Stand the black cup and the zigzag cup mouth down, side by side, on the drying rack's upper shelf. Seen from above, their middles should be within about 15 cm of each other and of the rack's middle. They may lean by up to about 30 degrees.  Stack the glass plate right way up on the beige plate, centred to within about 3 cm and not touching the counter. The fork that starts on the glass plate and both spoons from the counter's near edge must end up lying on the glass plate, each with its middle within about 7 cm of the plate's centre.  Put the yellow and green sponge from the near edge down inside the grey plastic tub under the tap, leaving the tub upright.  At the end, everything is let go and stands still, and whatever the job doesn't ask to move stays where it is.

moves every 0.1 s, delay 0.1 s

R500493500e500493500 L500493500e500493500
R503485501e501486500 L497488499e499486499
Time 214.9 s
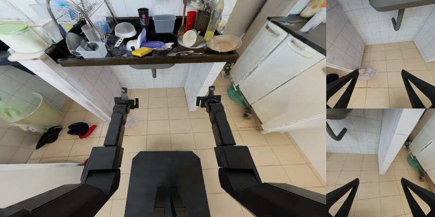C559 R577633350511553584599485497099e581609232 L442636348492557582599511502100e437609231

R503478501e501479500 L497482499e499479499
R502473501e501473500 L498475499e500473499
R502468501e501469500 L499470499e500469499
R502464500e501465500 L498466499e500465499
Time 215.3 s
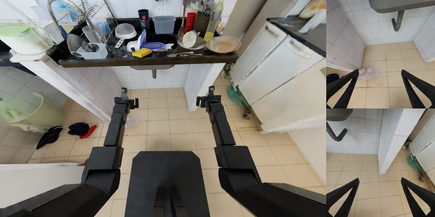C559 R575631350511553584599485497099e579607233 L440634349492557582599511501100e435607232

R503461501e501461500 L499463500e500462500
R502456502e500457500 L499460501e501458500
R502456502e500454500 L499460501e501454500
R502456502e500450500 L499459500e501450499
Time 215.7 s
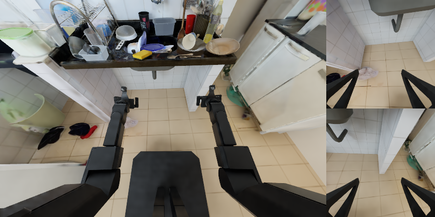C560 R577630347510554583599486497099e582608230 L443633345492558581599511502100e437608228

R503456502e500446500 L498459500e501446499
R504456502e499442499 L496459501e502442499
R504455503e498438499 L496460501e503438499
R504454503e497434499 L496459501e504435498
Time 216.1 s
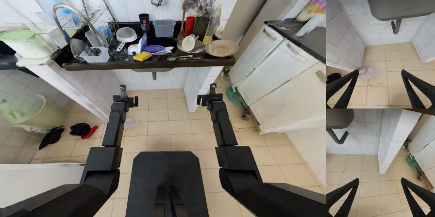C560 R570624344511554583599486496099e575605227 L436626343492558581599511502100e430605227

R504460503e496438499 L496465501e505438498
R504466504e495441499 L497471502e506441498
R504466503e494437499 L497470501e506437498
R504469503e495440499 L497473500e506440498
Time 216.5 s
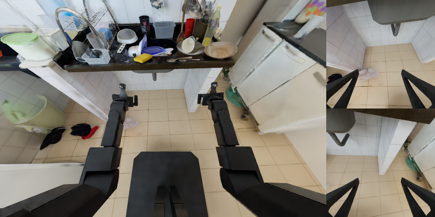C560 R573622348510554584599486497099e579606232 L440625347492557582599511502100e432606231

R504465503e494436499 L497468501e506436498
R504469503e494439499 L496472500e506439498
R504464503e494435499 L496468501e506435498
R504467503e494438499 L496471501e507438498
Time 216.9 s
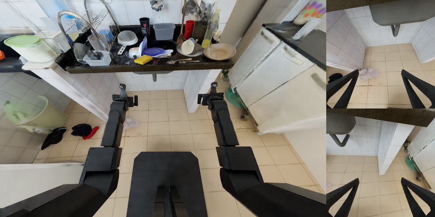C560 R573624350511554583599486496099e578607233 L439627349493558581599511501100e431608233

R504470503e495441499 L496473501e507441498
R504466503e494437499 L496470501e507437498
R504470502e495440499 L497473501e507440498
R504465503e494436499 L496469501e507436498
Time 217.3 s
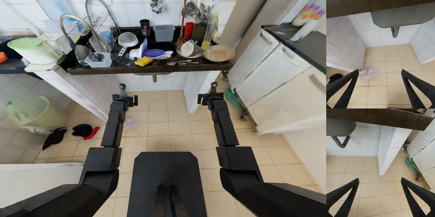C560 R573623350510554584599486498099e580607233 L439626347492557582599511503100e433607231

R504469503e494439499 L496472501e507439498
R504464503e494435499 L496468501e507435498
R504467503e494438499 L496471501e507438498
R504470503e494441499 L496474502e507441498
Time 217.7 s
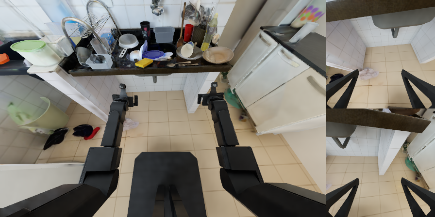C560 R573627349510554583599486497099e579610233 L439629348492558581599511502100e432610232

R504466503e494437499 L496470501e507437498
R504470502e495440499 L496473500e507440498
R504466503e495436499 L496469501e507436498
R504469503e494439499 L496472501e507439498
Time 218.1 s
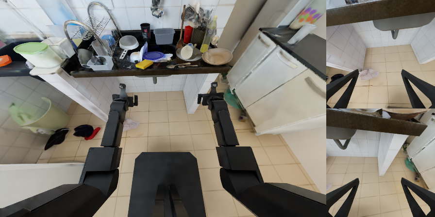C560 R576619345511554584599486496099e582603229 L443622344493557582599511501100e435603228

R504465503e494435499 L496468501e507435498
R504468503e495438499 L496472501e507438498
R504470503e494441499 L496474501e507441498
R504466503e494437499 L496471501e507437498
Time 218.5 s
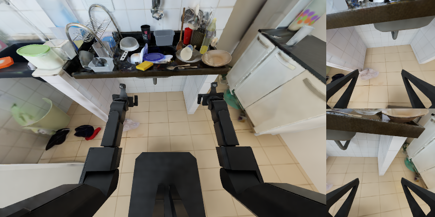C559 R572621352509554584599486498099e580605235 L439624348491557581599511503100e433605232

R504469502e494440499 L496473500e507440498
R504466503e494436499 L496469501e507436498
R504469503e494439499 L496472501e507439498
R504464503e494435499 L496468501e507435498
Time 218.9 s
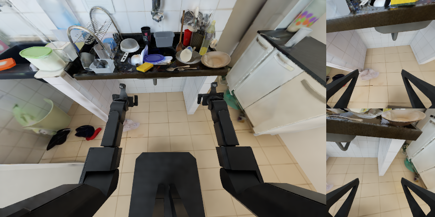C560 R574624349510554584599486497099e581608232 L441627347492557582599511502100e434608231

R504468503e494438499 L496472501e507438498
R504470503e494441499 L496474502e507441498
R504466503e494437499 L496471501e507437498
R504470502e494440499 L496473500e507440498
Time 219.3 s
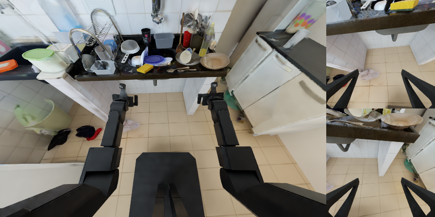C560 R573623345510554584599486497099e580607228 L440625343492557582599511502100e432607227

R504466503e494436499 L496469501e507436498
R504469503e494439499 L496472501e507439498
R504465503e494435499 L496468501e507435498
R504468503e494438499 L496472501e507438498
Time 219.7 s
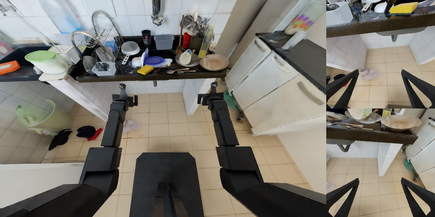C560 R574623349510554584599486497099e581607233 L441626347492558581599511502100e433607231

R504470503e494441499 L496474502e507441498
R504466503e494437499 L496471501e507437498
R504469502e494440499 L496473500e507440498
R504466503e494436499 L496469501e507436498
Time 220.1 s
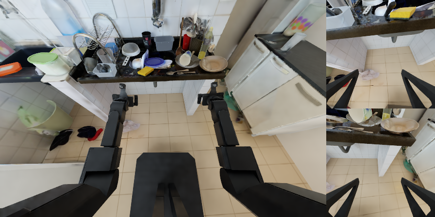C560 R577622345510554584599486497099e584605229 L444624343492557582599511502100e437605227

R505469503e494439499 L496472501e507439498
R504469503e494440499 L496473501e507440498
R505472503e494443499 L496476501e507443498
R505475503e494446499 L496479501e507446498
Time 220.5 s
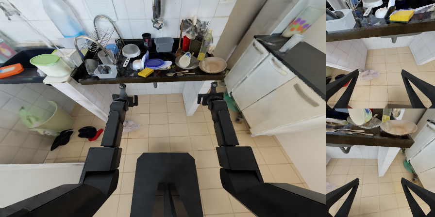C560 R574622350510553584599486497099e580606233 L441625349493557582599511501100e433606233

R504478502e494449499 L497482500e507449498
R503482501e494452499 L497484499e507452498
R504483501e495455499 L498484499e506455498
R504483500e496457499 L498484499e506458499
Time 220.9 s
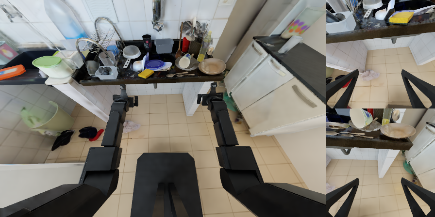C559 R579623352509552585599486498099e586605235 L445626349492557582599511502100e439605233

R502483500e495460499 L498484499e506461499
R501482501e495463499 L498483500e505464499
R501483500e496466499 L500483500e505466499
R500483500e496469499 L502483500e505469499
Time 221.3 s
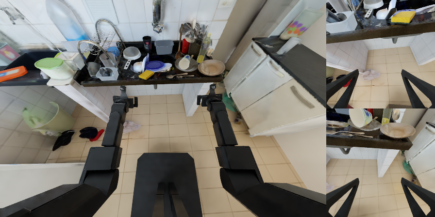C559 R577630350510553584599485497099e583609232 L442633347492557582599512502100e436609231

R499483500e496472499 L502484500e505472499
R499484500e496475499 L503484500e504475500
R499483500e497478499 L502484499e503478500
R500483500e498481499 L501483500e502481500
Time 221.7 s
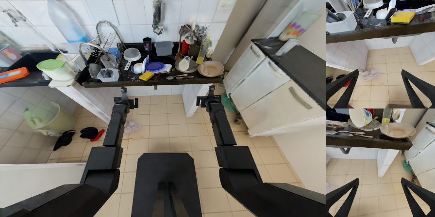C559 R573628349510553584599485497099e578605231 L438631347492557582599512501100e433605231

R500485500e499483499 L501485501e501483500
R500488500e499486499 L500487501e501486500
R499491500e499489500 L501491500e501489500
R499494500 L500494500
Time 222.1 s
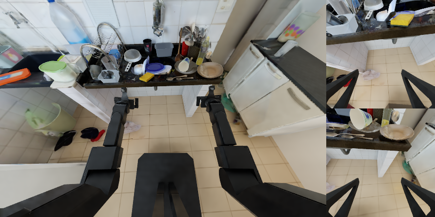C560 R576633346511553584599485497099e581610228 L441637345492558581599512501100e435611228

R499496501 L501496501
R499498500 L501497501
R499497501 L501497501
R499497501 L501497502
R499498500 L501497502
R499498500 L500498501
R499498500
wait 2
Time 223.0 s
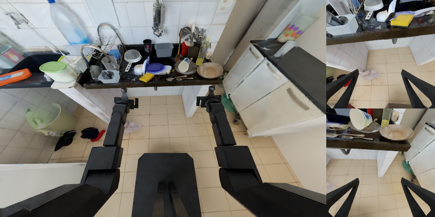C560 R576634346511553584599485496099e580611228 L441637345492557582599512501100e435611228

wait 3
R496492505501500501500 L504491500501500499500
R491487509502500502500 L508483500502501498500
R479471520505500505500 L519461501505502496500
R469458529507500507500 L528446501506502494500
R465451533508499507500 L534435502508502492500
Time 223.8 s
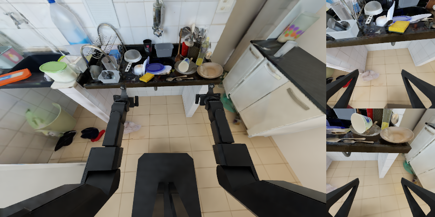C560 R573629350511552585599489495099e578611232 L444629345495556583600509501100e436611228

R464453531508499507500 L535432503509503492500
R472464523506499506500 L536430503510503493500
R476471518505499504500 L535426506510503493500
R485480512503500502500 L536425506510503492500
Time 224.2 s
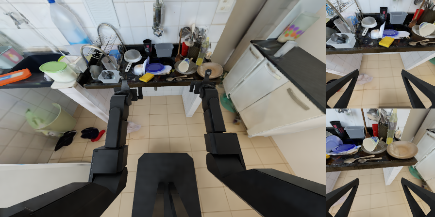C560 R562614360506545589600498494099e570610242 L457607344502551586600499498100e443612231

R487486509502499502500 L534425505511503492500
R492492505 L532431503510503493500
R496496502e507497504 L530436502509503494500e510492532
R496497501e508497503 L524447502508502495500e503492530
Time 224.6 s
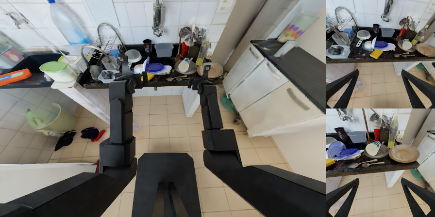C560 R559610363505543590600501493099e568610245 L469583345509542590599489495100e451611240

R498497501 L520455502507503497500
R506497501 L512470501504501498500
R506497501 L510477501503501498500
R504497501 L507486500e494495509
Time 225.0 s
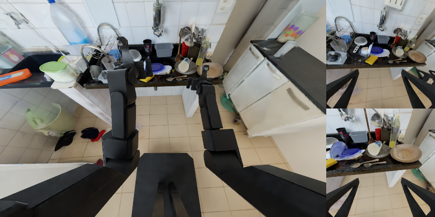C560 R557610363505543590600501494099e569610246 L475570345513536592599485492100e453609248

R501497501 L503490500e491496506
L502492500
L497494501
L497494501
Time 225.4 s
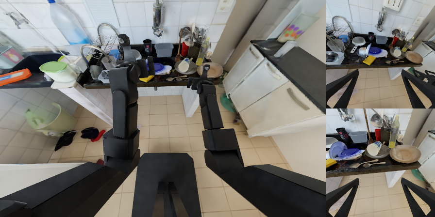C560 R558610363505543590600501495099e569609246 L477569345514536592598483491100e453609250

L497494501
L498494501
L499496500
L500498500
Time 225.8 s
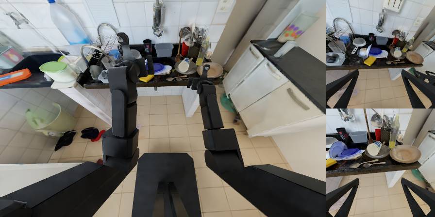C560 R558610363505543590600501495099e569609246 L477568345514535593598484491100e452609251

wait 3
B505500502
B510499504
B515499507
B519499507
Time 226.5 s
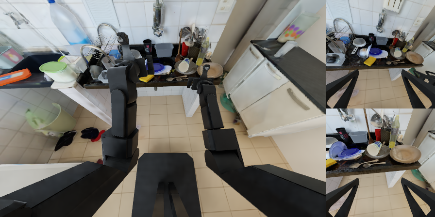C560 R558610364505543590600501495099e569609247 L477567346514534593598484491100e452609251

B520499509
B520498509
B520498509
B520498509
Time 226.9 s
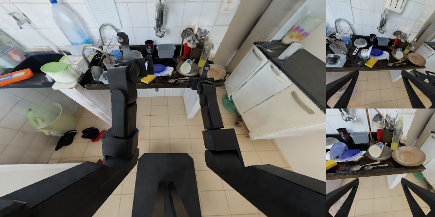C560 R553601368504543590600501495099e566600251 L472559349513534593598484492100e448600255

B520498508
B520498508
B520498509
B520498509
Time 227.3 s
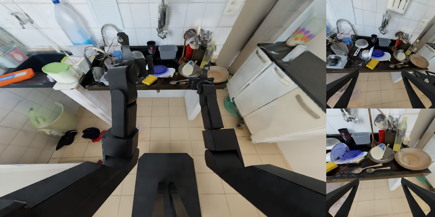C559 R551608369504543590600501496099e564607252 L470565350513534593598484492100e446607255

B520497509
B520497509
B521497509
B521498509
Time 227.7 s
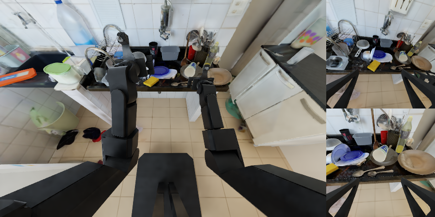C559 R553603368504543590600501495099e566603251 L472561349513534593598484492100e448602255

B521498508
B520498508
B520498509
B520498509
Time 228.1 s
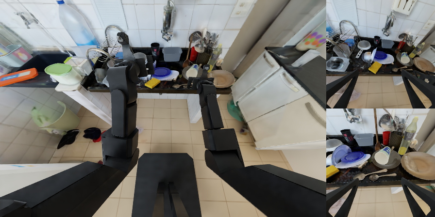C560 R555607368503543590600501496099e568607251 L474565349513534593598484493100e451606254

B520498509
B520498509
B520498509
B520498509
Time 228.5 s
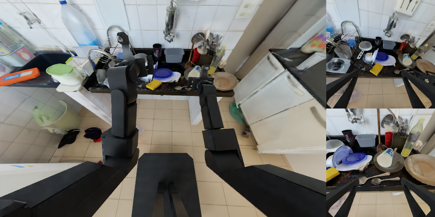C559 R553604368504543590600501496099e566603251 L472561349513534593598484492100e448603255

B520498509
B520499509
B520499508
B520499508
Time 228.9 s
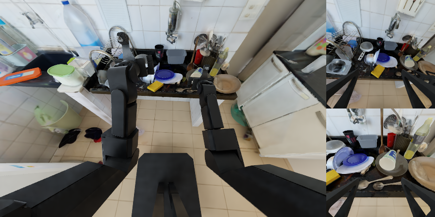C560 R557601369504543590600501496099e570601252 L476559350513534593598484492100e452600256

B521499508
B521499509
B521499509
B521500509
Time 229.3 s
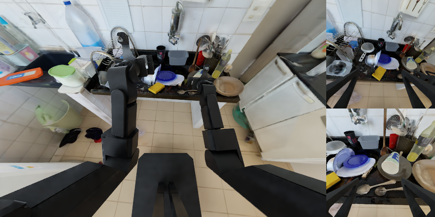C560 R555602366504543590600501495099e568602248 L474560347514534593598484492100e450601253

B520500509
B520500509
B520500509
B520500509
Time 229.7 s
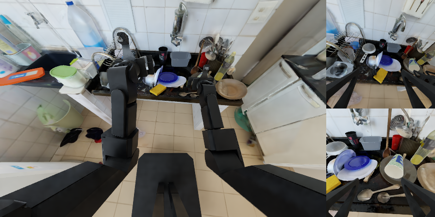C560 R551603369504543590600501495099e564603252 L470561350513534593598484492100e446602256

B520500509
B520500508
B521500508
B521499508
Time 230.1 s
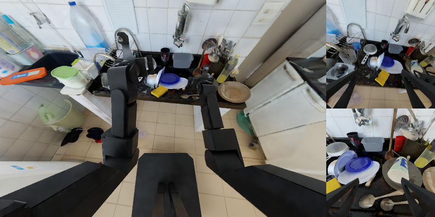C560 R556605367504543590600501495099e568605249 L475563348513534593598484492100e451604253

B521499509
B521499509
B520500509
B520500509
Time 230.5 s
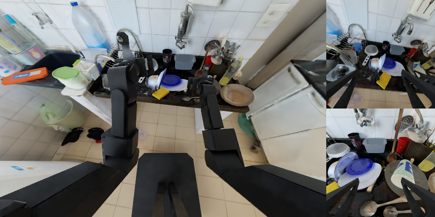C559 R555604370503543590600501496099e568604253 L474562350512534593598484493100e451603255

B520500509
B520500509
B521500509
B521500508
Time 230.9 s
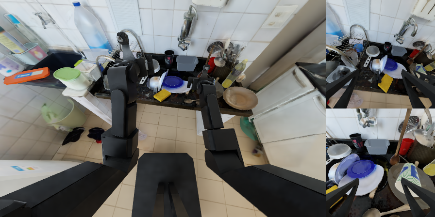C560 R554607372504543590600501495099e566606255 L473564353513534593598484492100e449606258

B521500508
B520499509
B520499509
B520499509
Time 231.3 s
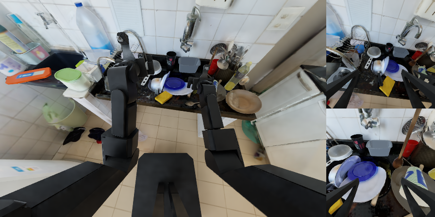C560 R554607371503543590600501496099e567606254 L473564351513534593598484493100e450606257

B520500509
B521500509
B521500508
B521500508
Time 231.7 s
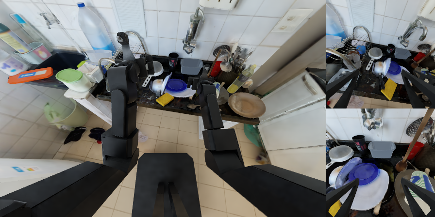C560 R554604365504543590600501495099e566604248 L473562347513534593598484492100e448603252

B521500509
B520499509
B520499509
B520499509
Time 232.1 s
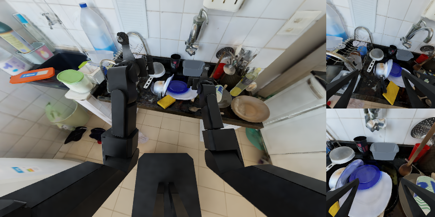C560 R554605366503543590600501497099e568604249 L473562346512534593598484493100e451604251

B520500509
B521500509
B521500509
B521500508
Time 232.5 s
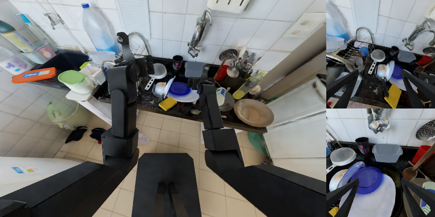C560 R556605369503543590600501497099e570605252 L475563349512534593598484493100e452604254

B521499508
B520499508
B520499509
B520500509
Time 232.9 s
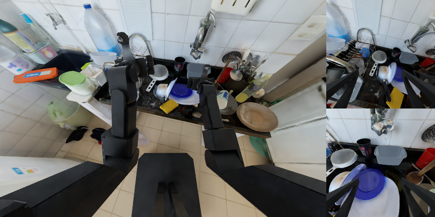C559 R555605371503543590600501496099e569604254 L475562351512534593598484493100e451604256

B520500509
B521500509
B521500509
B521499509
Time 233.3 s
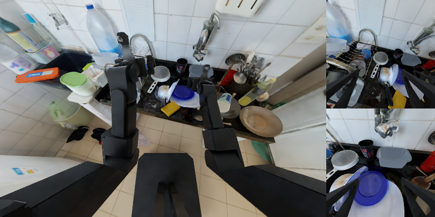C559 R557604370504543590600501495099e569603253 L476561351513534593598484492100e451603257

B521499509
B521499509
B520500508
B520500508
